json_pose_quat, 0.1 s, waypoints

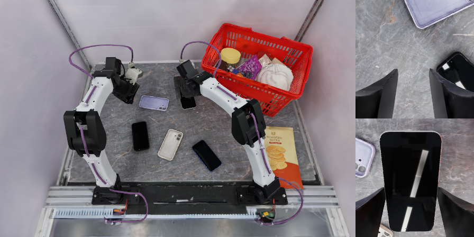R 459 2 106, 55 19 -82, 23 -97 -7, 72. L 424 279 128, 38 -22 -90, -59 -80 -6, 42. Camera -155 11 968, 49 3 -87, 1 -100 -3
{"right": {"position": [0.459, 0.002, 0.106], "rotation": [0.067, -0.948, -0.099, -0.296], "gripper": 0.072}, "left": {"position": [0.424, 0.279, 0.128], "rotation": [0.042, 0.924, -0.310, 0.222], "gripper": 0.042}}

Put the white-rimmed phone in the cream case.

{"right": {"position": [0.397, -0.014, 0.099], "rotation": [0.035, -0.921, -0.322, -0.215], "gripper": 0.060}, "left": {"position": [0.445, 0.263, 0.125], "rotation": [0.058, 0.882, -0.410, 0.225]}}
